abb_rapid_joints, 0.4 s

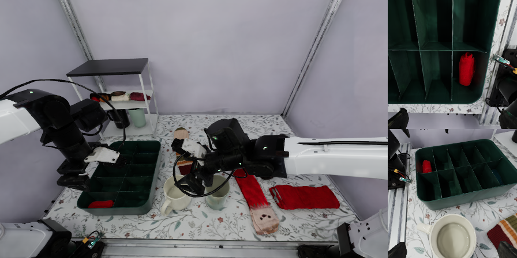R joints 63 94 69 -10 -14 -8, 177 48 191, 16 81 -56, 98 -19 -1, 94. L joints -24 74 72 -90 1 64, 168 324 182, -1 0 -100, -100 -4 1, 94. Camera -90 7 580, 77 2 -64, 2 -100 -1
T_ROB_R: MoveAbsJ [63.1,94.3,68.5,-9.7,-13.7,-8.0], vmax, fine, tool0;
T_ROB_R: g_MoveTo 94.1;
T_ROB_L: MoveAbsJ [-23.8,73.6,72.1,-90.0,0.9,63.7], vmax, fine, tool0;
T_ROB_L: g_MoveTo 93.7;

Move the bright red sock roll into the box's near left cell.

T_ROB_R: g_MoveTo 94.7;
T_ROB_L: MoveAbsJ [-24.2,74.0,74.7,-93.2,0.9,63.1], vmax, fine, tool0;
T_ROB_L: g_MoveTo 95.0;
